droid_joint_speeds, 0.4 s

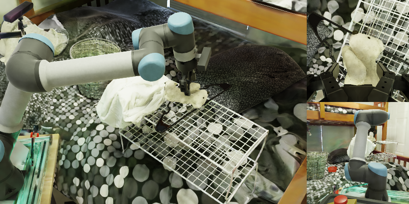R joints -178 -59 51 -93 -82 23, 744 194 456, 19 14 -97, -32 -92 -20, 70. Camera 614 -713 1168, -1 75 -66, 100 1 0

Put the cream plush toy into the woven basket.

[0.00, 0.00, 0.02, -0.02, 0.00, 0.00, 0.18]
